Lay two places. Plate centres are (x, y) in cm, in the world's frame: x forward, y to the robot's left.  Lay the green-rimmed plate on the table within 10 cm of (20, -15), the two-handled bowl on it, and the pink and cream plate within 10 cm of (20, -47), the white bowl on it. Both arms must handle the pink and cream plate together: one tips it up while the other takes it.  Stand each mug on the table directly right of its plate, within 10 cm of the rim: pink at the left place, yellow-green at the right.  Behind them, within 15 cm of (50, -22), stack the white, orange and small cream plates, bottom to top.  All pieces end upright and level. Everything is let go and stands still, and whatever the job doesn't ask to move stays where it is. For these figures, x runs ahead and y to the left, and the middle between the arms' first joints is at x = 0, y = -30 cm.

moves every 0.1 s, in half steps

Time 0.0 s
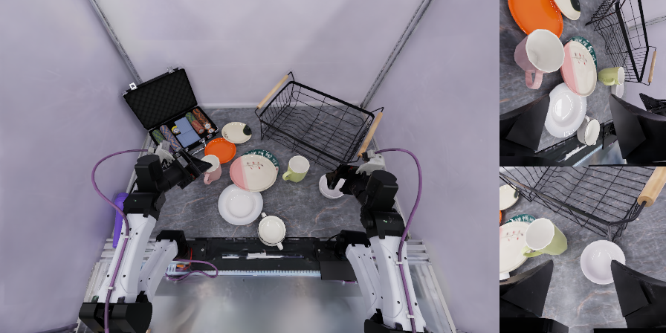C560 R575669336492541591597524498085 L452660342544548576567426508084

R494502503494504500500 L503504506496500506500
R487504507488508501500 L505508512493500511500
R477506514478518500489 L510514523486498521490
R472502520472526502489 L513510533483498531490
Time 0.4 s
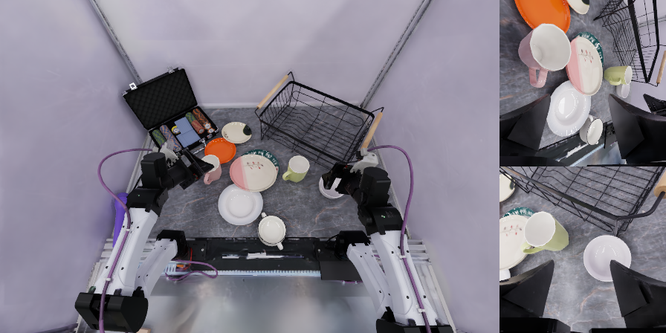C560 R571672336491549587597523497079 L453665343541557571571431514079

R474494526470536500484 L513500543485496537485
R480494528468544499492 L508498549485496541492
R484496527466548499487 L504504547484494545487
R484498525466550499492 L504506545482494547492
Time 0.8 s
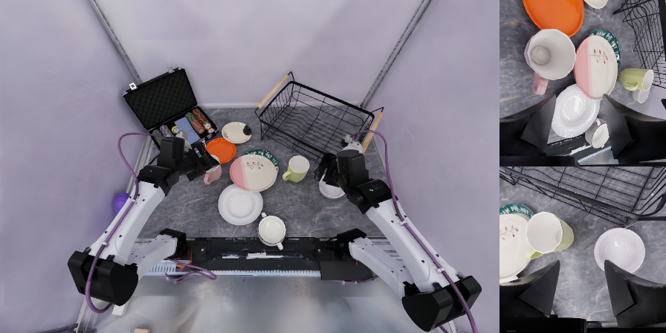C560 R563672341502566575596520480063 L457668349530572563582447521064

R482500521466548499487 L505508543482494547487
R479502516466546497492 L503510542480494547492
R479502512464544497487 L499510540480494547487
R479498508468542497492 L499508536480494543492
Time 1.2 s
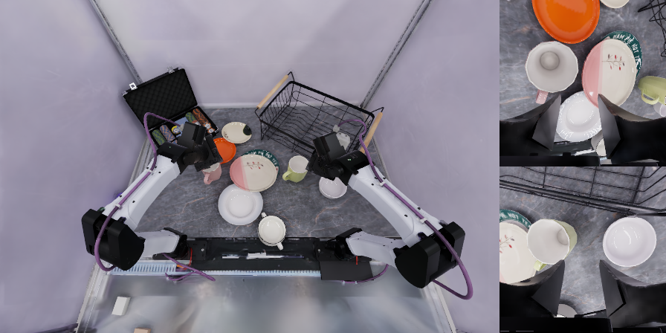C560 R557674346515579559591513460049 L460672356513584553591468527049

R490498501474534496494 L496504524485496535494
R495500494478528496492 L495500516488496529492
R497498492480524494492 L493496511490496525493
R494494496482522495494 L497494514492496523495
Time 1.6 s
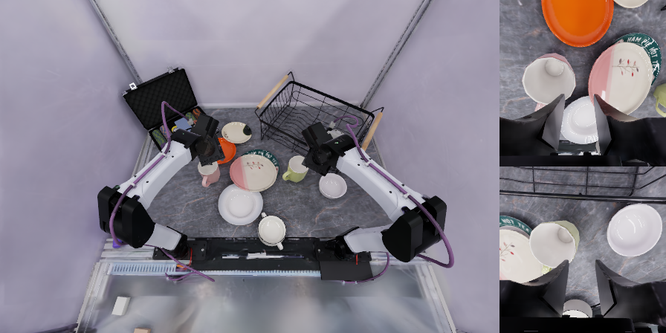C560 R554675347522586547585507448039 L461674360501589546594483530040

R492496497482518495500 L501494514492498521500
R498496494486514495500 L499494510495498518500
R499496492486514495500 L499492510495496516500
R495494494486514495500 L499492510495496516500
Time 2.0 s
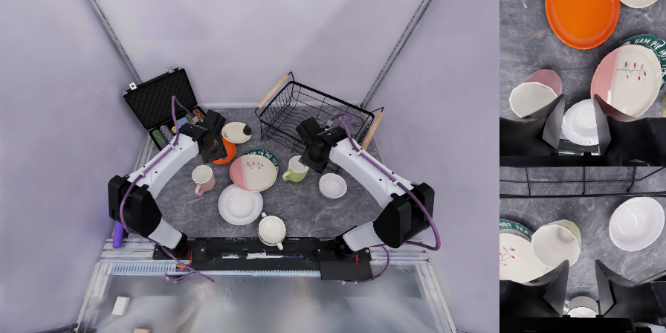C560 R552675348525588539581503442039 L461676362494591542595492530040

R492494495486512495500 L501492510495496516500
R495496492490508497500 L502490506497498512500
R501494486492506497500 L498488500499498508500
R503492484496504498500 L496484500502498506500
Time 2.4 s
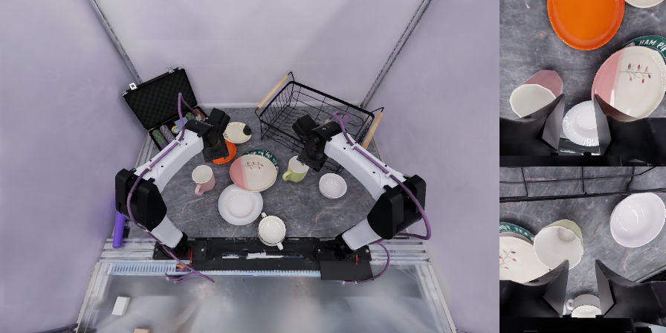C560 R551676349527590535579500439039 L461677363490592539595497531040

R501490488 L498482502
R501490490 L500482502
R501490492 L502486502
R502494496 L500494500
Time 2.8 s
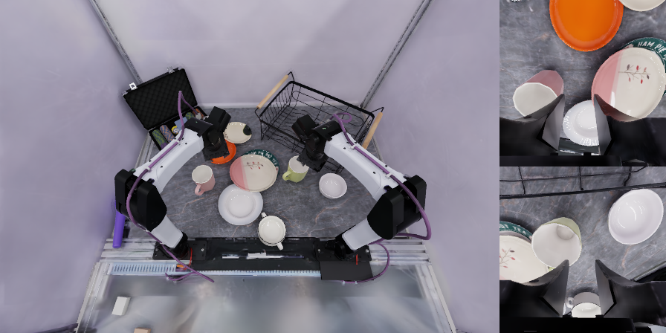C560 R551675348528590533578499438039 L462675363489591540595498531040

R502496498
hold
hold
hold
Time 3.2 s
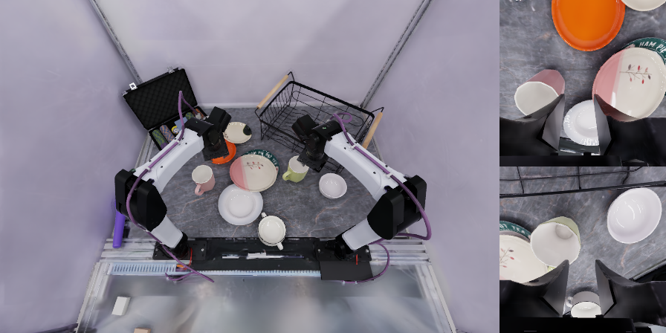C560 R551675347528590533578498438039 L461675363488591540595499532040

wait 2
R500512504 L493500487494496498500
R499526508500498498500 L486500475488492495500
R499542510 L474502450479484492500
R501558512 L464504429471478488500
R503572510 L463522433473478486500
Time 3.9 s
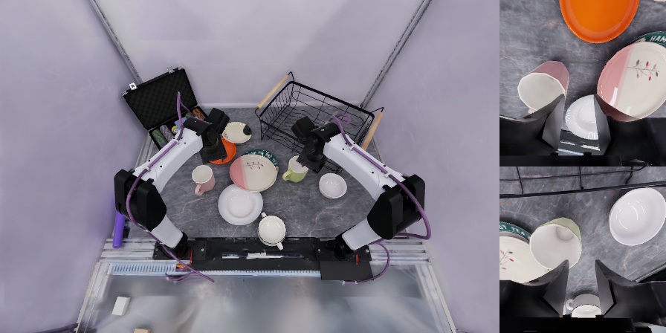C560 R551678348528590533578499438039 L458676358486594532593501537040

R505576514 L467538439477480486500
R507574517 L478558456483488489500
R506570519 L490570473489494491500
R507550515 L497568494495498492500
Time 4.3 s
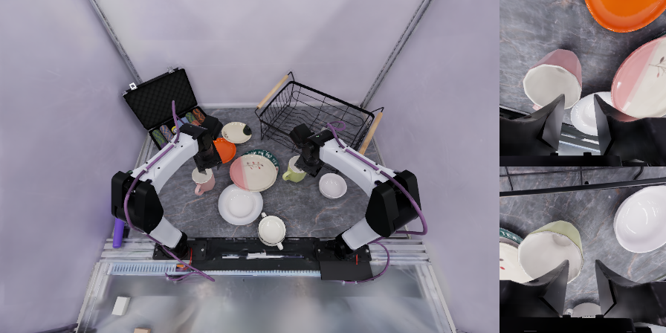C560 R551687348528590533578498438039 L454683352486596523590503543040

R505536512 L502566506501498490500
R507524509 L501548508501498490500
R510520505 L502534504501500492500
R512522501 L502522500498500494500
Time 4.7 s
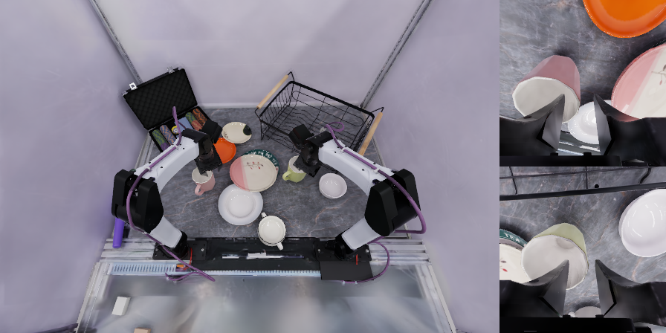C560 R550688350527590535579500438039 L454688354488596524590500544040

R512522499 L502518496498500494500
R512520499 L501520492496502496500
R510512501 L499520490494500496500
R506504502500502498461 L499516490494500496500
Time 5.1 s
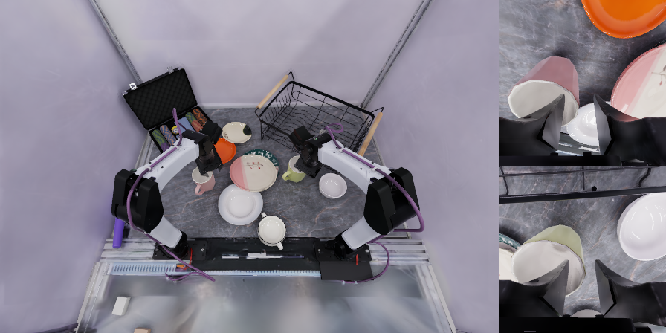C560 R551690349528590533579498439033 L454690353489596524590499544040

R502500502500502498461 L498508494
R500500500500502498474 L500504498
R498500498500502500494
R498500498500502500494
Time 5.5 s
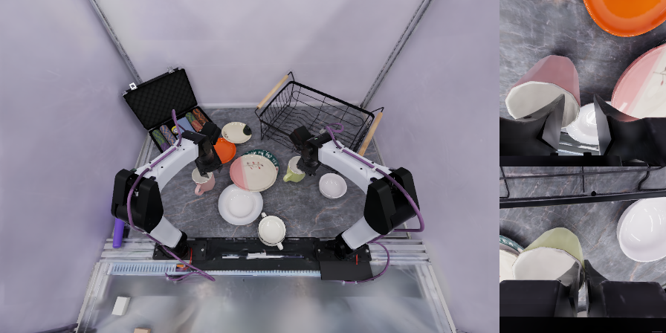C560 R552690350529590534579498439007 L454691353490597523589498545040

R498500498498500500494
L498498500500502502460
L498498500500502502460
L498498500500502502474
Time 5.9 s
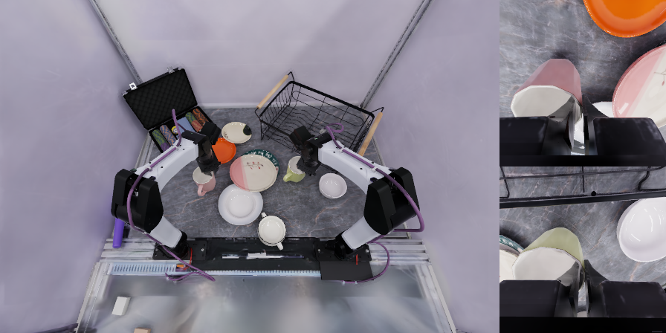C560 R552690350529590534579498439007 L454691353490597523590499544007

L502500498500500500494
L502500498500500500494
L502500498500500500494
R500488498
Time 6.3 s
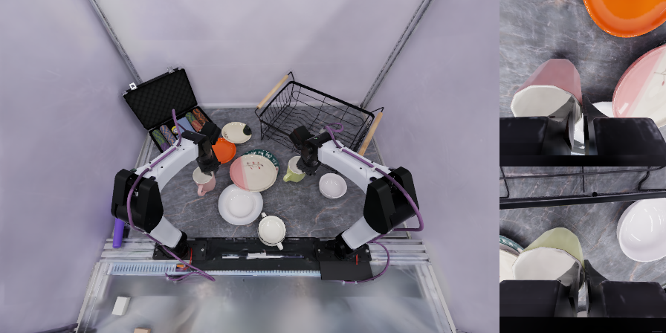C560 R552690350529590533579497439007 L454691353490597523590499544007

R500474498
R500452498 L500486498
R500430498 L500474498
R498418504506500504494 L500452498
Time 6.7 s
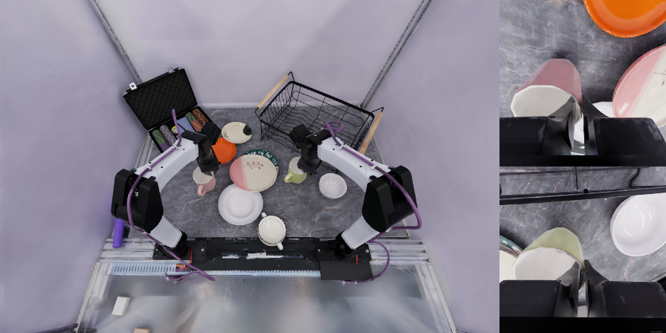C560 R552687348531590529579493439007 L454690353490597523590499544007

R495416510511500507494 L500430500
R495436508509500507494 L500426504
R496452504509500507494 L500434506
R496460506509500507494 L498448502
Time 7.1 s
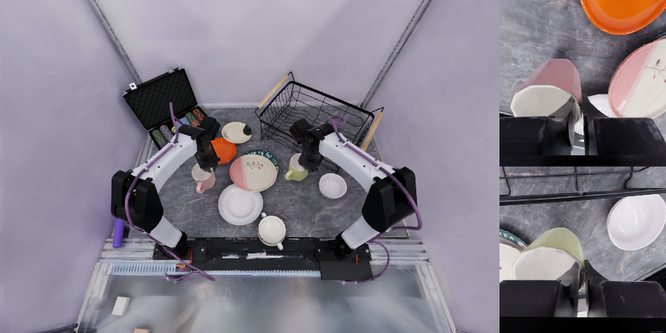C560 R552682348532591528579492439007 L454684353490597523590499544007

R493464509511500507494 L496454498
R493464511513500509494 L496454500
R491464513515500509494 L498458504
R491466513513500509494 L500464506506498498494
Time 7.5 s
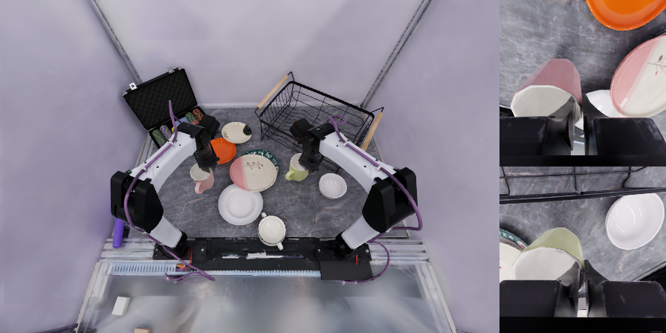C560 R552681348531590529579492439007 L454682352489597520590501544007

R493470511513500507494 L500468506506498498494
R493480509509500507494 L499468508506498498494
R496496506 L499468508508500499494
R496504504 L501468508508500499494
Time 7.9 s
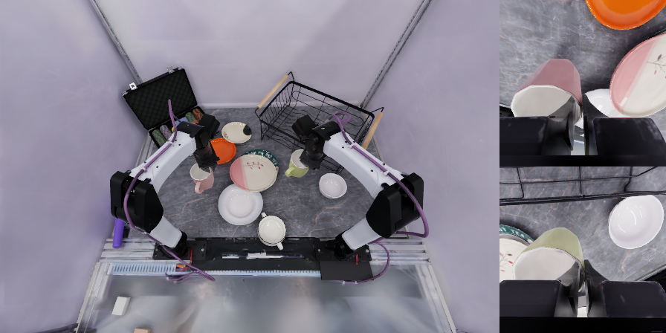C560 R552677349529590534579498439007 L454681352490597520590500544007

R496508504 L501472508508500499494
R498508504 L500480504
R498508504 L496486502
R500508502 L496490500
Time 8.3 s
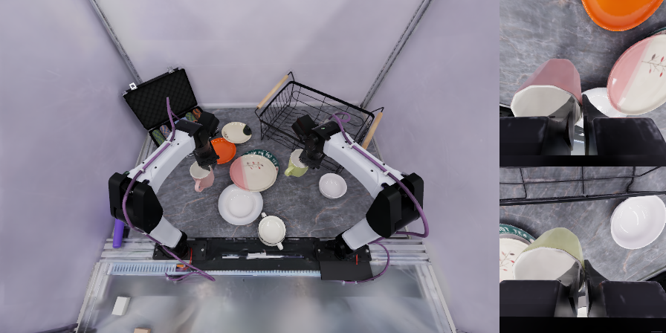C560 R551677350528590534579499439007 L454679353491597522590499544007

R500508500 L496494500
R502508498
R502508496
R502508496
R502508496
R502508496
R502508496
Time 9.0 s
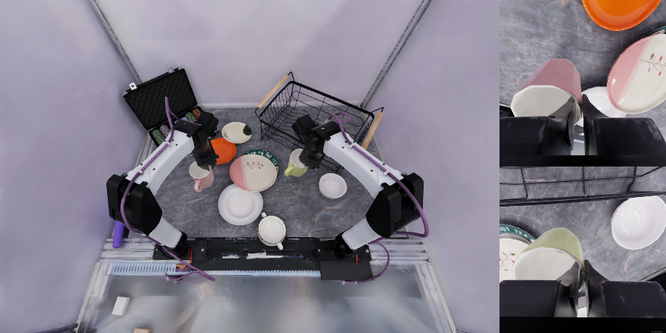C560 R551677350528590534579499439007 L454678353491597523590498544007

R502506498
hold
hold
hold
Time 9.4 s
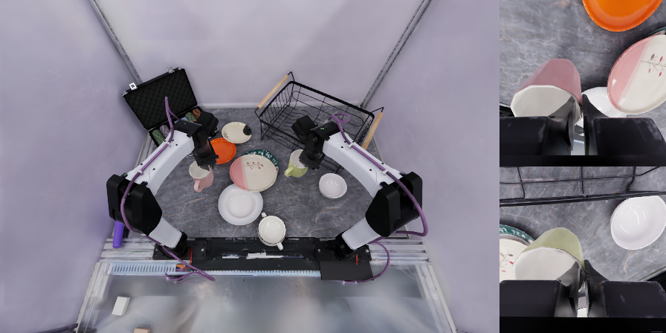C560 R552678350528590533579498439007 L454678353490597523590498544007

hold
R517486487 L483502491
R534474477500498500494 L466504479
R553458462 L445506463
R564442449500494500494 L428510450
R569432441500490500494 L426512446496506502494
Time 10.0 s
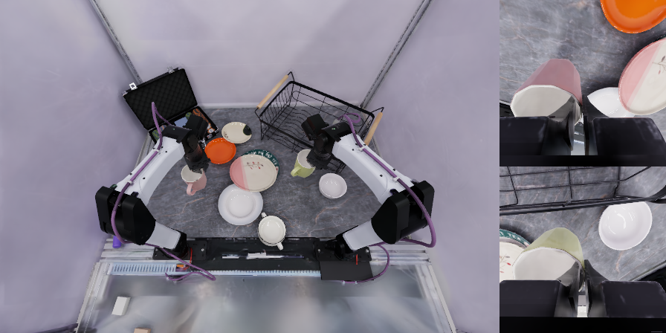C560 R558674347528590534578500437007 L445677348489596525588498547007

R574440434498488498494 L428514446496508502494
R574454430494486498494 L432516448494510500494
R574462426492486495494 L432518448494512498494
R553474442492486497494 L455516462494512498494
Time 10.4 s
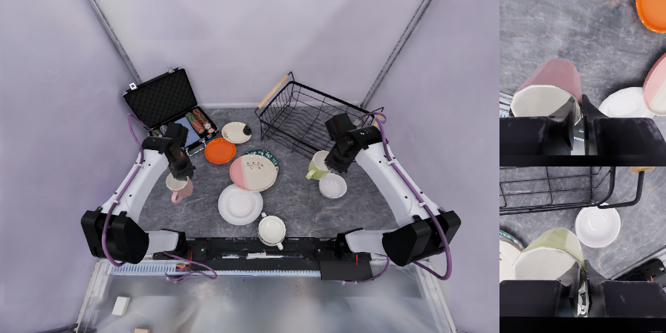C560 R570666339528589536578501438007 L432677341487596525588499548007

R551480444494484498494 L457516460494512498494
R555486442494484500494 L455518460494514496494
R568490435494484500494 L442520449492512495494
R552488448496486500494 L453518458494510496494
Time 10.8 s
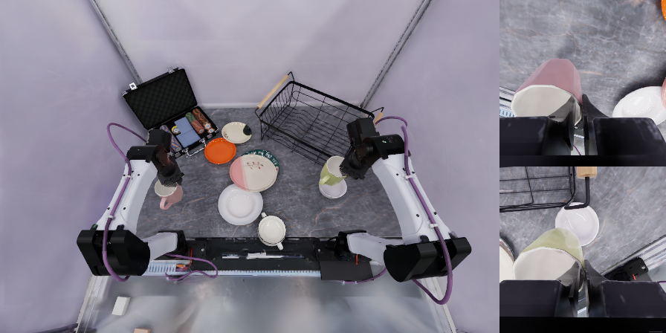C560 R581664332528590535579500438007 L423678335486596526588500548007

R548490450496482500494 L457516460494514496494
R546496450496480500494 L457518456492516495494
R557502442496480502494 L446522449492514495494
R546500454498482500494 L455520458492512495494
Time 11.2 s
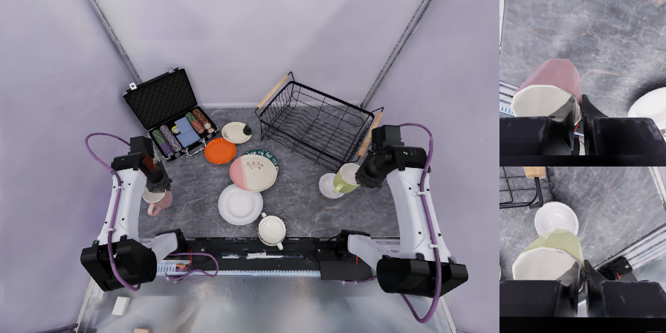C560 R591663324528590534579499439007 L413678329485595526588500548007

R543500459500478502494 L457518458492516495494
R545506464500474502494 L457518458493518493494
R558512457500476504494 L448522452493518491494
R547506470502478500494 L459520459495514494494
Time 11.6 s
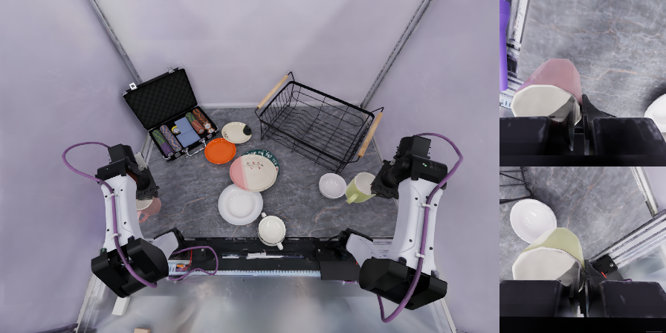C560 R601665315527591531579498439007 L403678323484596525587502549007

R537522495506474500494 L471524467495518494494
R533542515508472501494 L478530474497520492494
R540562521508474503494 L474536474497518490494
R536544521508480499494 L479532482499514492494
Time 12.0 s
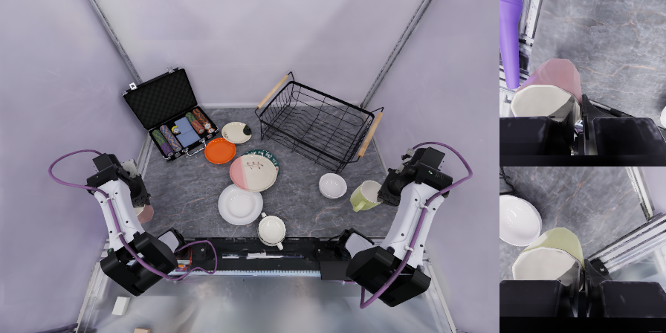C560 R607672312523592530582498443007 L397680316485596522588503547007

R533544535512480497494 L490538497500514494494
R529552542514482497494 L501548512503514492494
R525556540512484499494 L505552516505512492494
R517560532510488499494 L505550516505508492494
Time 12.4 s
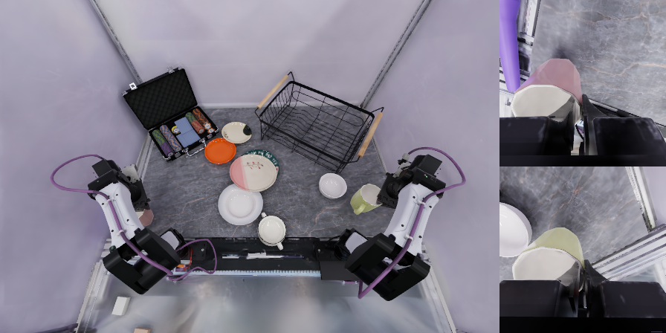C560 R611682314522592531584498447007 L397685315487597521590503544007

R513552531512488497494 L503548518506508495494
R508544529514490497494 L503536518506506495494
R506536527512492497494 L505528516504506494494
R506518525512492497494 L507518513505506492494
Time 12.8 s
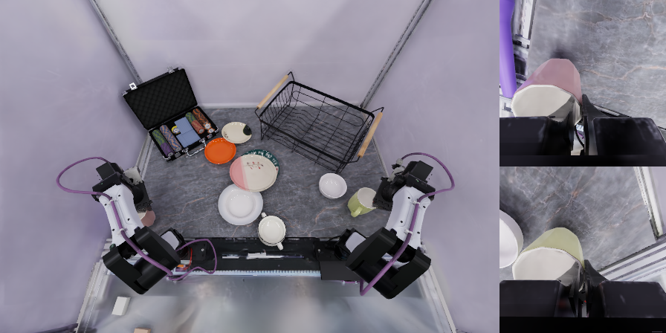C560 R612690315522592532585498448007 L396689315487597522590503543007

R504506522510492497494 L511518511503506490494
R503502518508494499494 L513520507501506490494
R499504510504494500494 L513520507501506490494
R497504508504494500494 L513520507501504490494
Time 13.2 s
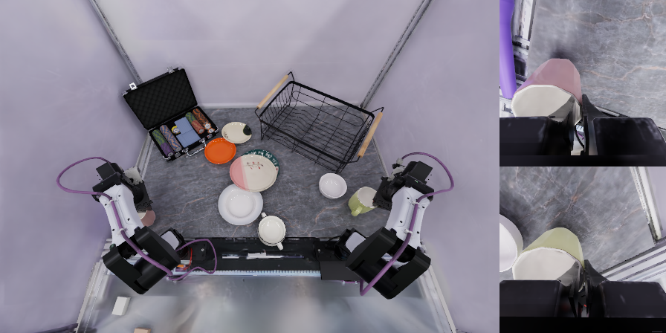C560 R612690316523591534585498448007 L397689315487597522590503543007

R498506506502494500494 L511518507501504490494
R498506506502494500494 L514520505501504488525
R498506506502494500494 L516520505501504488525
R496508504502494502524 L516504505501504488522
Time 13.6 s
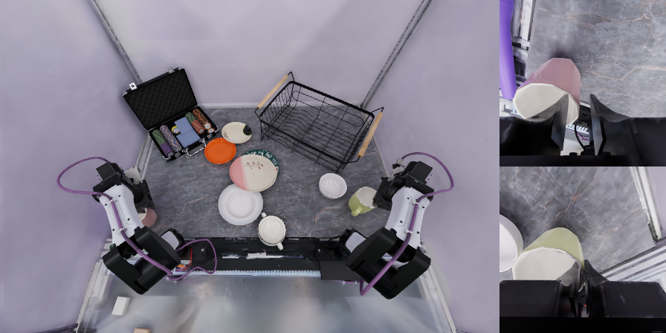C560 R612690316523591534585498448008 L396689315487597523590502543030

R494512502500494502524 L516488503499504488500
R494494500500494502522 L516470503499504488500
R494476500498496504500 L516454503499504488500
R494456500 L516442503499504488500
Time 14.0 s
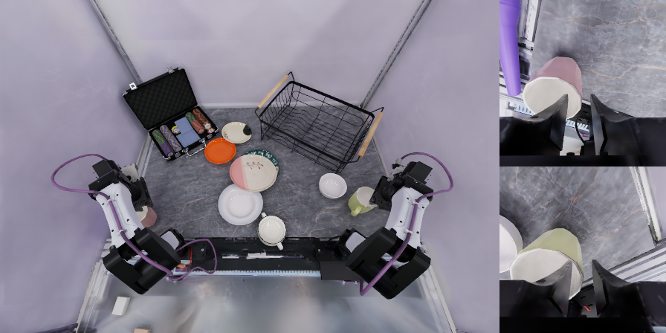C560 R613690316523591534586498448030 L396684316486596524590503543030

R494440500 L520440500497504486500
R492430497498496504500 L537450511502498480500
R487430491496496506500 L554462525506492476500
R459442483495498512500 L573494540514482471500
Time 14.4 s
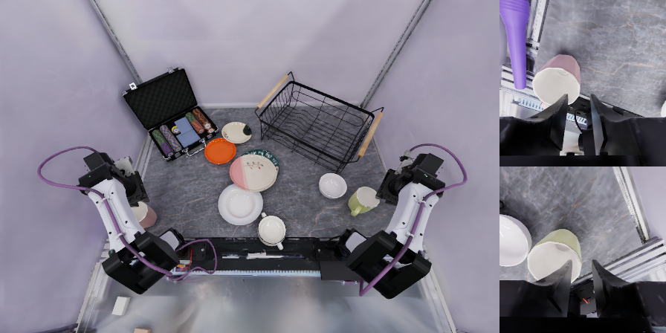C560 R614679318525589537586497448030 L398675318487595527590500544030

R434454478495500518500 L586516553521476466500
R428474476492502519500 L574524548521474470500
R410488475494506522500 L568532550520472472500
R404500476496510524500 L564534553520472472500
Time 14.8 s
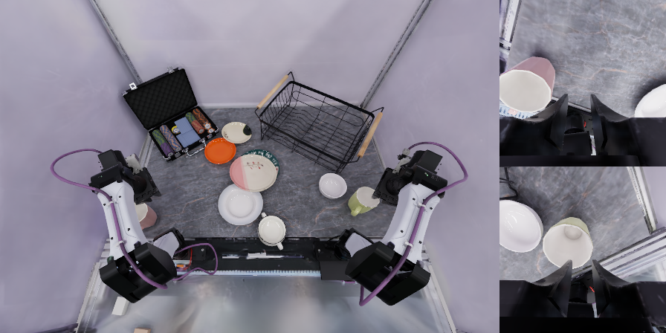C560 R606675316521591537585501448030 L407677324492594534585489552030

R394510473498512524500 L563536559522472472500
R416516473494512522500 L550528548518478477500
R416526471492514523500 L548524550520476478500
R414526475490516523500 L552524554522476478500
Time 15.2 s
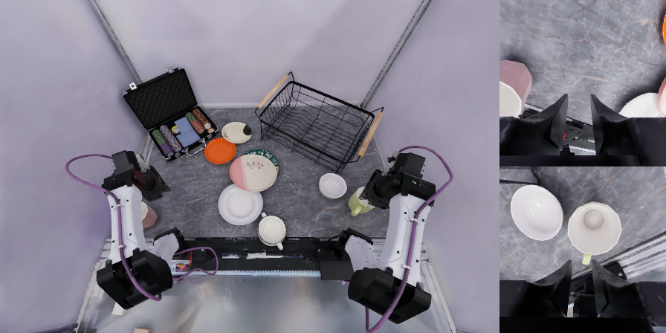C560 R594675315515590540584510447030 L413681330494591542578478558030

R398532476490516525500 L559532559524474476500
R424524474490516519500 L546526546518480479500
R430524476491522517500 L542524550518478479500
R429524480491524517500 L542524554520474482500
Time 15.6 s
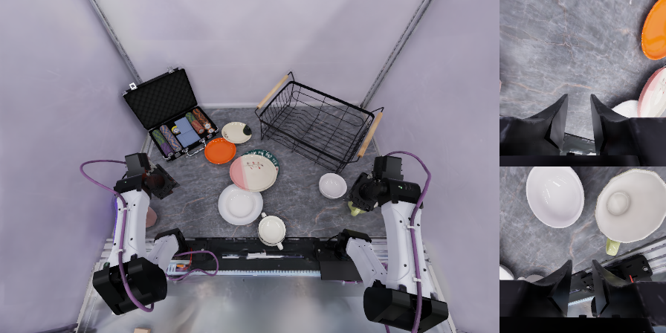C560 R581678314508591540581518445030 L420684335497587549571467562030

R411528483492522519500 L551532558522474480500
R433524484491520515500 L540526545517478483500
R440522493493524513500 L536522549519474484500
R440520503497526514500 L536522553521472484500
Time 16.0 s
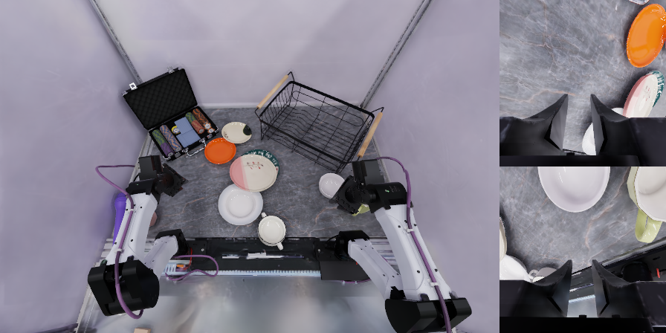C560 R569681313501592539578524441030 L426687341498583556563458565030

R423526506497524514500 L547530558521472484500
R439522505497520512500 L536524545517478485500
R443522513499524512505 L532520551519474486500
R438522519501526512505 L534524553519472484500
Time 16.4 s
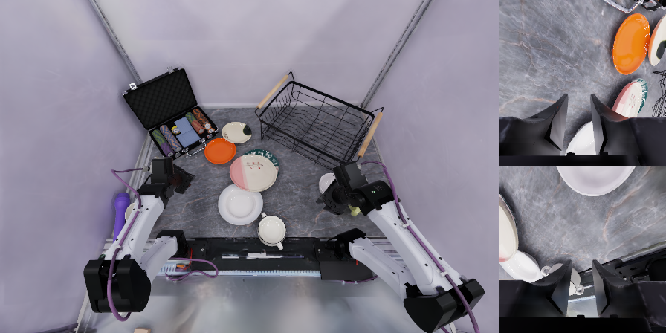C560 R558683314496592538573529438032 L432690347497578563555448566030

R424526520501524514500 L546534556521472484500
R439522515501518510500 L535530543515476485500
R442520523501522510500 L532524549519474486500
R437518529503522512500 L532518555523472484500
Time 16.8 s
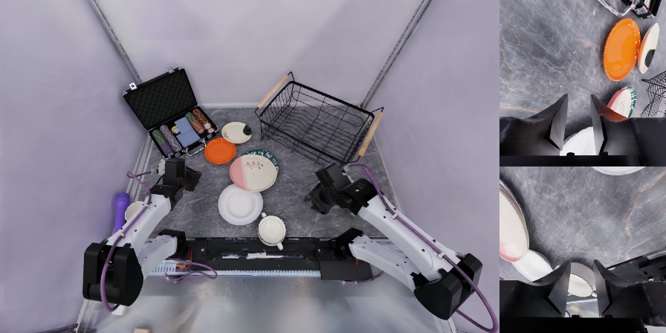C560 R547686316492592539567534434034 L438693352495573568546441566030

R421522532503520514500 L543526558523472484500
R440520525503518510500 L533524543517476485500
R439518529505518512500 L528516546521474486500
R437516535507518515500 L528512550525472486500
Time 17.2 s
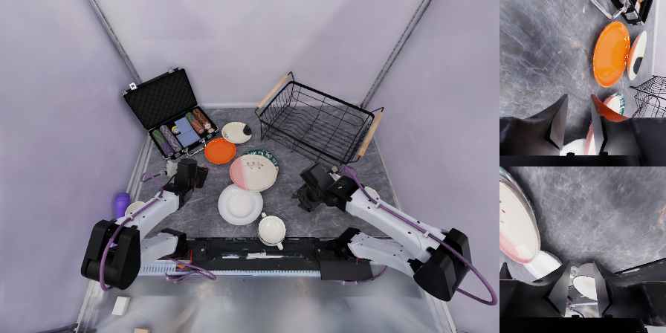C560 R537689320488591539560538430034 L444696358493568573536433565030

R424516542507516517500 L538520551525472484500
R437516533505514512500 L529520539519478488500
R435510537507514515500 L519510536519478488500
R435500539509514517500 L513502531519480490500
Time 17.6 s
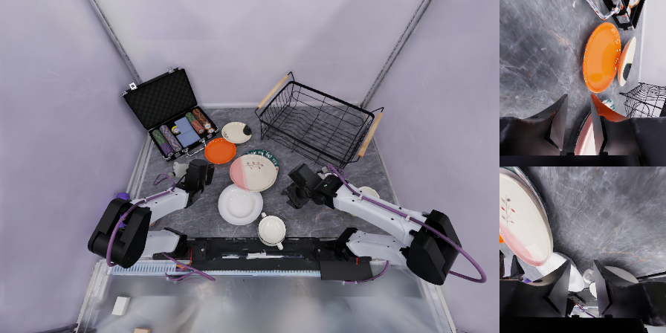C560 R527693324484590540554542427034 L449699364489562578527426562030

R434500541509512515500 L514508525515484491500
R439498539509510515500 L514512519511486493500
R447488536509508513500 L511510515511488493500
R451480532511508513500 L507506511508492495500
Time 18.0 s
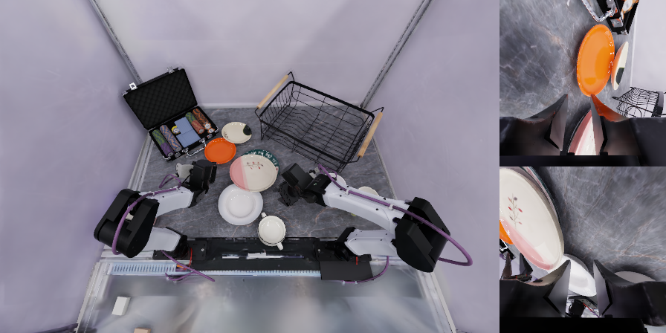C560 R520695329481589542548546425034 L451699367487558580522423559030

R458482527509506511500 L503506506504494496500
R462484521507506509500 L500508502
R468488519505504506500 L500512500
R470488518506504504500 L502514498
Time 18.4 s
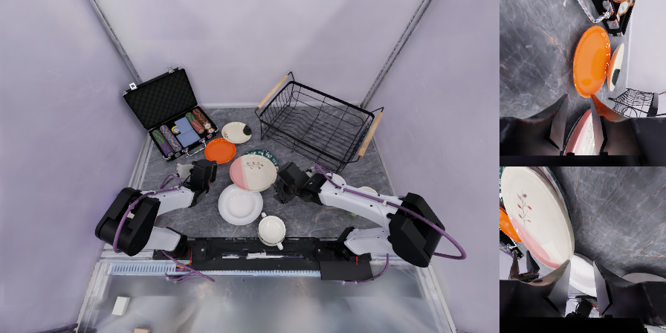C560 R516695331478587544544549425034 L451699367486557581520421558030

R471488516506504504500 L502512498
R471488514506504504500 L502510498
R475488514506502504500 L500506498
R481488512 L498504498
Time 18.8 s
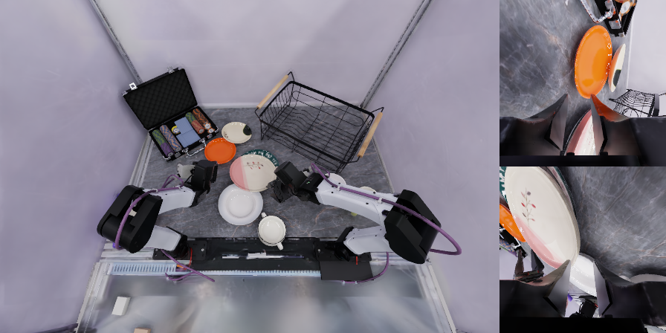C560 R513695332477586545543551425034 L451699368486557581519421558030

R485488509 L498504496
R487488507 L498504496
R490490505 L498504496
R492492503 L500502498
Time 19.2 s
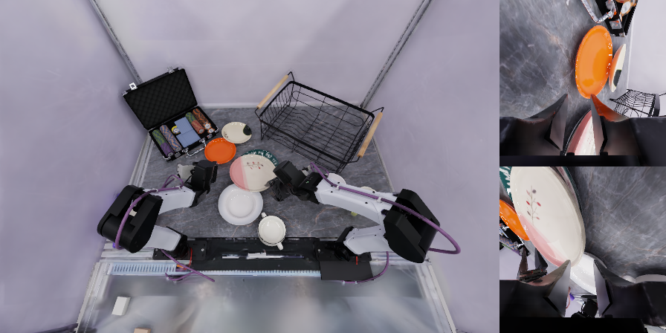C560 R512694334476585547542553426034 L451700367486557581519421559030

R496496500 L500502498
hold
hold
R502504498
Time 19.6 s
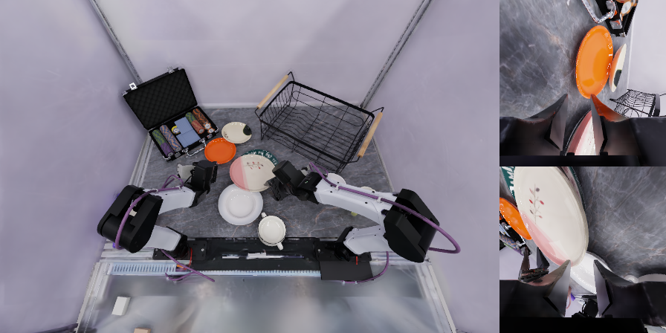C560 R511693334476584548542553426034 L451700367486557581519421559030

R504504496
R502504496
R502502496
R502502496
R502502496
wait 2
